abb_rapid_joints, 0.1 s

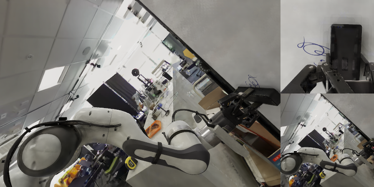R joints 3 39 -11 -113 -131 114 73, 712 -247 56, 65 -76 2, 3 0 -100, 49. Camera 294 -439 383, 55 83 -7, 52 -41 -75
MoveAbsJ [3.2,38.8,-10.8,-112.8,-130.7,114.0,72.6], vmax, fine, tool0;
g_MoveTo 48.8;

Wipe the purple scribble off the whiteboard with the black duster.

MoveAbsJ [2.7,33.4,-11.5,-114.0,-130.4,118.2,68.0], vmax, fine, tool0;
g_MoveTo 8.7;
